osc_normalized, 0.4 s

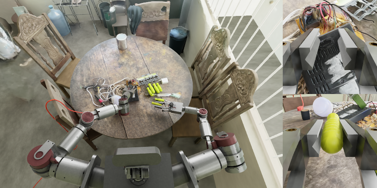R 483 -153 89, 32 93 -16, 95 -32 0, 22. L 668 41 80, 73 -14 -66, -28 -95 -11, 25. Camera -112 -18 1276, 51 -1 -86, -5 -100 -1

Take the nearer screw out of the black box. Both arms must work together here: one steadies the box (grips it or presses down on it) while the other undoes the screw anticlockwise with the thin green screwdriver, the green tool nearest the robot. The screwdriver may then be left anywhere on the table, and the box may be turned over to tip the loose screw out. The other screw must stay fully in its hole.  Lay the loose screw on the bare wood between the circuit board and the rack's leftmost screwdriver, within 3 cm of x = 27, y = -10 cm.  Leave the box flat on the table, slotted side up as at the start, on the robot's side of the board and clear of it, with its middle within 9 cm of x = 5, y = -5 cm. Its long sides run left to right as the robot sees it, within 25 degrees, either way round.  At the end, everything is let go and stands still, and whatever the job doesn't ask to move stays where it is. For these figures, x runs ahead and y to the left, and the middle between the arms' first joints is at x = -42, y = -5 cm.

[0.000, 0.000, 0.000, 0.000, 0.000, 0.000, 1.00, -0.002, -0.010, -0.004, 0.000, 0.000, 0.000, 0.42]
